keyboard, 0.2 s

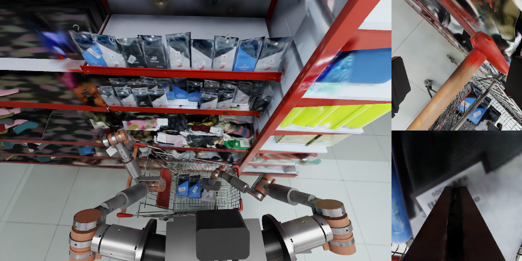R 95 1452 259, -11 98 -14, 99 9 -12, 0. L -419 1008 431, -4 95 30, 76 -17 63, 72. Camera 1538, 0 88 48, 100 0 0

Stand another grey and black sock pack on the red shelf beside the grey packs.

R> d2 r2 s8 q1 l2
